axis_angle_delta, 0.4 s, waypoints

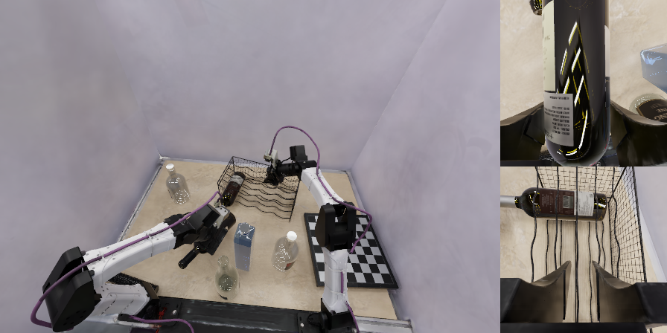R 519 -77 173, 27 81 -52, 96 -26 10, 31. L 225 144 106, 43 -15 -89, -47 -88 -8, 74. Camera -94 -27 873, 70 3 -72, 8 -100 3

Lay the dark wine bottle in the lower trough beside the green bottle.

right position: -0.3 0.1 -3.0; rotation: 0.07 0.98 0.21 3.9; gripper: 3.0
left position: 0.0 0.0 0.0; gripper: 3.3
